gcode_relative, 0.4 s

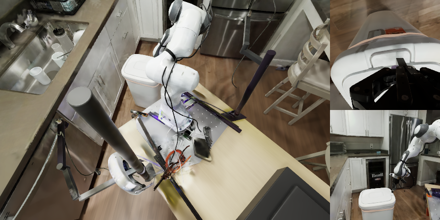R 457 -286 -309, 21 18 -96, -44 90 8, 1. Camera -369 341 765, 38 -31 -87, -63 -77 0

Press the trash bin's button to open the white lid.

G91 G1 X0.0 Y0.3 Z-9.3 A0.2 B0.2 C-0.1 S1.0
